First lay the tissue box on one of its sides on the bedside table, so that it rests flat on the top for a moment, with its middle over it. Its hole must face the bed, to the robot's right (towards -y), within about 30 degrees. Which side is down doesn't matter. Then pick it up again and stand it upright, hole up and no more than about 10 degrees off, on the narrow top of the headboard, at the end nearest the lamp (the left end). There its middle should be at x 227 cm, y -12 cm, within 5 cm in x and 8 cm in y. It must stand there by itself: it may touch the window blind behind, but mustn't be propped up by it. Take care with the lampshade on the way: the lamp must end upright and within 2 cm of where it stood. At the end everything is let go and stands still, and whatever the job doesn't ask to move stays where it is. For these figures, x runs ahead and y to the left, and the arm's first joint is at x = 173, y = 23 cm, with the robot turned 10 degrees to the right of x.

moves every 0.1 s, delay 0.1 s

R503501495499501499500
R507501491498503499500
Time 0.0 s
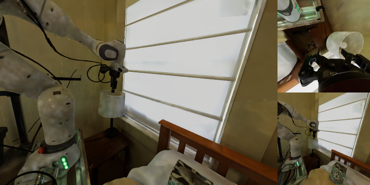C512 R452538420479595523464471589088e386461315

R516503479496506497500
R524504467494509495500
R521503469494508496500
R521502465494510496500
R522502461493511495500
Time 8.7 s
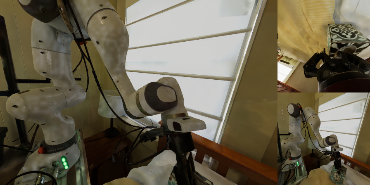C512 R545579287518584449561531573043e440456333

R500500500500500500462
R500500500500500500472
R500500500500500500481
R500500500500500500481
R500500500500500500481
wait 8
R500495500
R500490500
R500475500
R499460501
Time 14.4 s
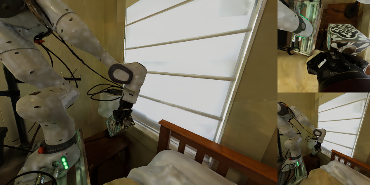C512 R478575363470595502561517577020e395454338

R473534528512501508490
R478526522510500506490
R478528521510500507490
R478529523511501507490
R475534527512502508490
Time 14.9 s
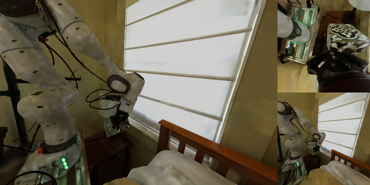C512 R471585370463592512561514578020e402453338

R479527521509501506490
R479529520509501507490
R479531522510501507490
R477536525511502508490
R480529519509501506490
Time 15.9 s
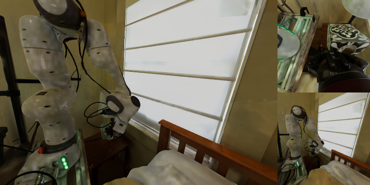C512 R458608383451581531563508577019e430454346

R486533523509501507490
R485537526511502508490
R487531522509501506490
R486534522508501507490
R486535525509501507490
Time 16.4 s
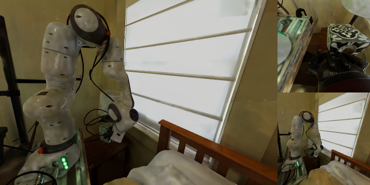C512 R453620389445574540564506577019e448460354

R484538529510502507490
R487531524508502506490
R486533524509502507490
R487534526510502507490
R487535528511503507490
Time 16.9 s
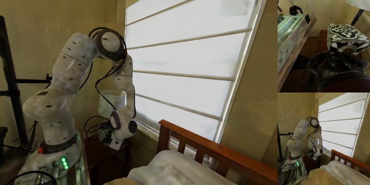C512 R448632396441566545564505577019e464473362

R488528526510503506490
R489525525510504507490
R490520524510504506490
R492516523509504505490
R493513521508503505490
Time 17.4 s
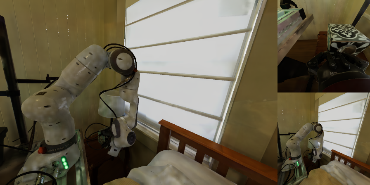C512 R444644401437559551565504576019e477487366

R494509520508503504490
R495506519507503504490
R496501516506503503490
R496500515506503502490
R496499515506503502490
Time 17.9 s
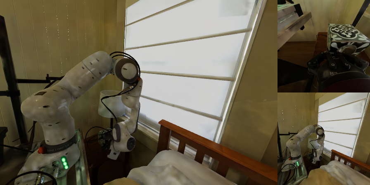C512 R442649404435555553565503576019e482495367

R496499515506503502490
R495500516506503503490
R496498514505503503490
R497496513505503502490
R497494512505503502490
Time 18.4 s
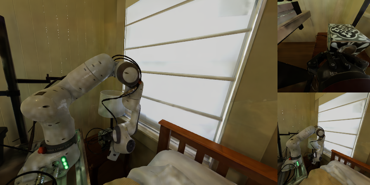C512 R441652405435553554565502576019e483499367

R498492511504503501490
R498491511504503501490
R498491510504503501490
R498492508503502501490
R498494504
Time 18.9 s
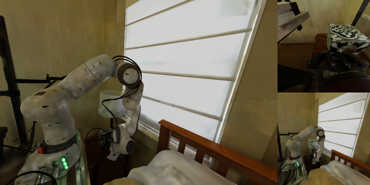C512 R441651408435551557566501575019e484500367

R499496501
R499497500
R499497499
R499498499
R499498499
R499498499
R500498499
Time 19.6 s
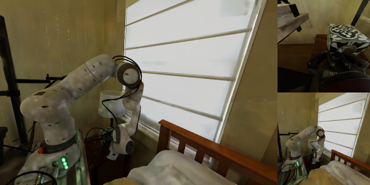C512 R441650409436550558567501574019e484500366

R500498499
R501498500
hold
hold
hold
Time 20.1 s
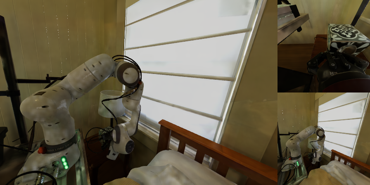C512 R441650408436550558567500574019e484499366

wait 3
R499507500
R498512501
R496527503
R494540505501499500490
R494541504
R494545504
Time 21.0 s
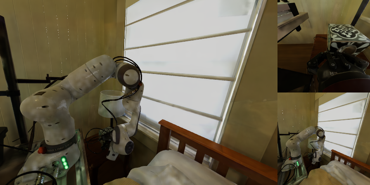C512 R440652409436549559568500574019e485502367

R495545504
R497543504
R498536503
R498533502
R499530501
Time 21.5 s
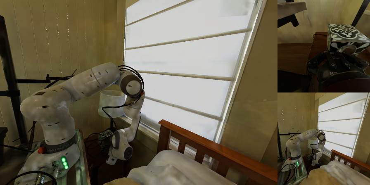C512 R439662410435548559567500574019e488512368

R499528501
R498526500
R498526500
R498526499
R498525499
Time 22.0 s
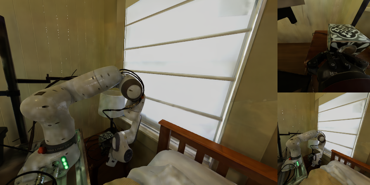C512 R439666411436548559568500574019e489517369

R498523498
R498521498
R497519498
R498517497
R497516497499498499536
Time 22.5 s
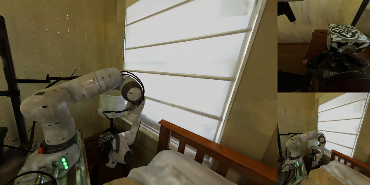C512 R439669411436548559568500574019e490519369

R498516497499498499536
R497516497499498499536
R497515497499498500527
R498512497499499500518
R499507497499499500509
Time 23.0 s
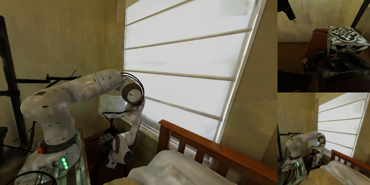C512 R438671411435549559567499574051e490522370

R501503497
R502499498
R502497499
R501497499
R500496500
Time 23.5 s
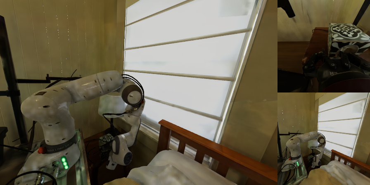C512 R438674410435549558566500575056e490524370

R500496500
R500496500
R500496500
R500496500
R500496500
R499497500
R499497500
R498497499
R498498499
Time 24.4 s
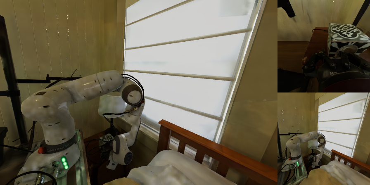C512 R439673410435549558566499575056e490523370

R499498500
hold
hold
hold
hold
R500500500500500500460
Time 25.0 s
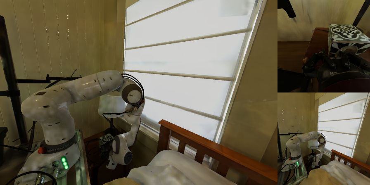C512 R438673410435549558566500575056e490523370

R500500500500500500460
R500500500500500500460
R500500500500500500460
R500500500500500500467
R500500500500500500476
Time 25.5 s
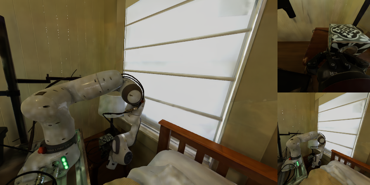C512 R439673410435549558566500575022e490522370

R500500500500500500481
R500500500501500500481
R500500500501500500481
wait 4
R500496500
R501492500
R503478496500501499490
R506464493499501498490
R511447488496501496490
R515435484493501493490
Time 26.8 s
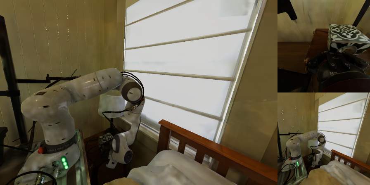C512 R439669409435550557566500575019e488517370

R519429479490501490490
R521426475487501487490
R522426472485500485490
R523426471484500484490
R524426471484500483490
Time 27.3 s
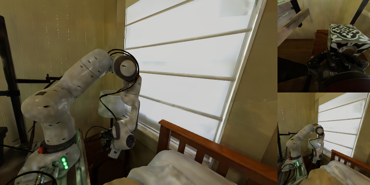C512 R446646403441562552566500575019e477489366

R525425470484500483490
R527425471484500482490
R529426473485501482490
R530427476486501482490
R531427478487502482490
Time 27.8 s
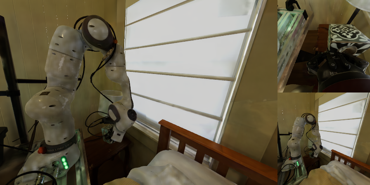C512 R455622393452580536565504576019e447461357

R533428480487502481490
R534428482488503481490
R535427483489503482490
R537427482489503482490
R539429482488503482490
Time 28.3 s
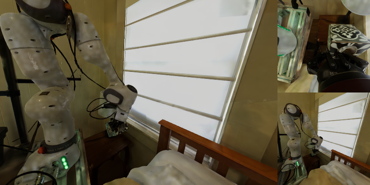C512 R467599385468593520565505576019e413452341

R540431483488502482490
R543432486488502483490
R546432487488501484490
R550433487488501484490
R554434488487501484490
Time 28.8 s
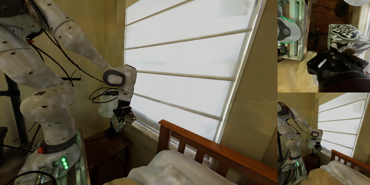C512 R480576378488599505566504575019e390456336

R556438488487501485490
R558441489487500486490
R560446490487500486490
R563449491488500487490
R561458494489500489490
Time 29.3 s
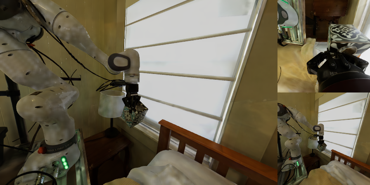C512 R499556370508599487568504573019e385457340

R559466498490499491490
R554473501492499492490
R555478504492499492490
R558481505493499491490
R559483506493498491490
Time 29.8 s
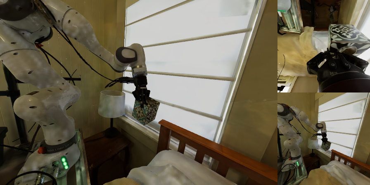C512 R515545365520594473569506572019e391455345

R561486508494498492490
R563489510495498493490
R563491511496498493490
R564495513497498494490
R566498514499498496490
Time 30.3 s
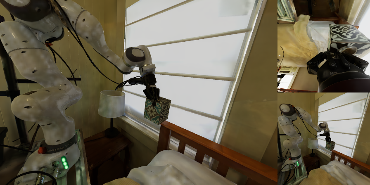C512 R531541362529588463570507572019e402453348

R564501515500498497490
R564506516501498498490
R560509517502498498490
R555511517503497499490
R546509517504497499490
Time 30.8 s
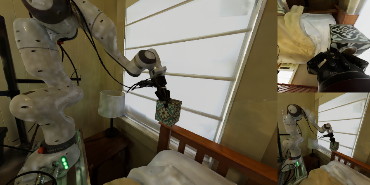C512 R547542362532586460570508571019e418452349

R540509517504498499490
R535508516503498499490
R531507516503498499490
R528507516503497499490
R526506515503498499490
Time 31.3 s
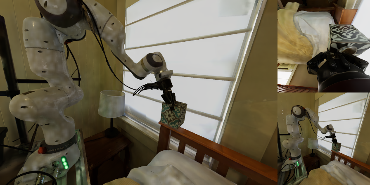C512 R556546363532586460570507571019e429453348

R525506514503498499490
R522504514503498499490
R521505514504498499490
R521505513504497499490
R519504513503497499490
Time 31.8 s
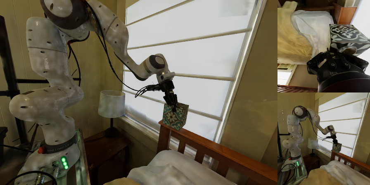C512 R559548364532586460570507571019e432454347

R518503513503497499490
R517502513503498499490
R516501513503498499490
R516500513503498499490
R515500513503498499490
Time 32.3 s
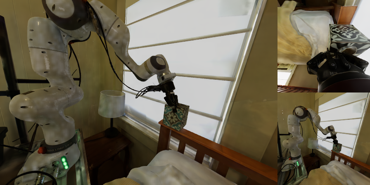C512 R560549364532586460570507571019e434454347

R513501511503498499490
R509501507
R505501503
R502500501
hold
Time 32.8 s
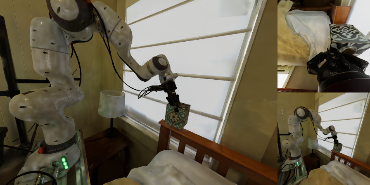C512 R564549367533587463569505572019e437455347

R498499500
R498499500
R498499499
R498499499
R498499499
R498499499
R498499499
R498499499
R498499499
R498499499
R498499499
R498500499
R498500499
R498501499
R498501499
R498501499
R498506499
R498510500
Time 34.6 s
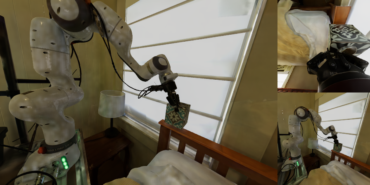C512 R564549367533587463568505573019e437455347

R498514500
R500516501500500500490
R502516501
R504515501
R506512502
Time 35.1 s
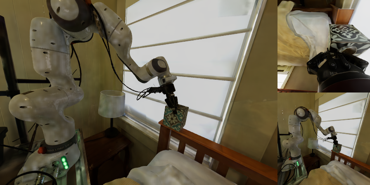C512 R562553367532587463568506573019e437455347

R507513502
R507513502
R507513502
R507512503
R507511503
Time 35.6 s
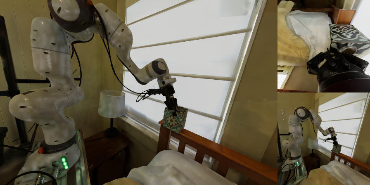C512 R561555366532587463567507574019e438455347

R507509503
R507507503
R507506503
R507505503
R506505503
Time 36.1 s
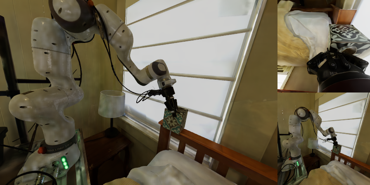C512 R562557367532587463568506573019e439456347

R505503502
R504501502
R503500502
R503500502
R502500502
